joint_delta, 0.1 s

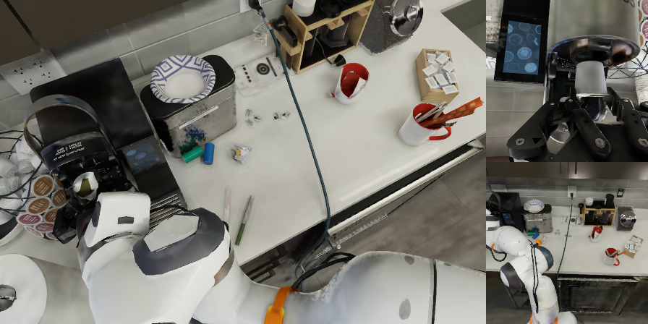R joints 22 18 22 -93 -77 148 81, 650 498 349, 86 18 -48, -22 98 -3, 44. Camera 334 342 902, 39 -19 -90, -43 -90 0

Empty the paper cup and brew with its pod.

R502498491475467516552460
